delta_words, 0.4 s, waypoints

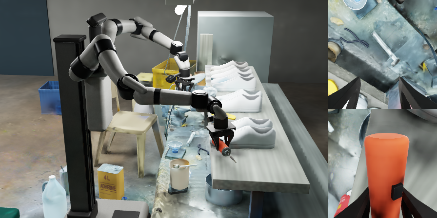R 234 673 1396, 10 99 2, 97 -10 24, 37. L 108 621 1958, 0 100 1, -57 0 82, 48. Camera 928, 0 34 94, 100 0 0

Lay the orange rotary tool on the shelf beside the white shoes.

R down 20 near 2 tipaway 0 close 17 L right 0 tipaway 0 open 2
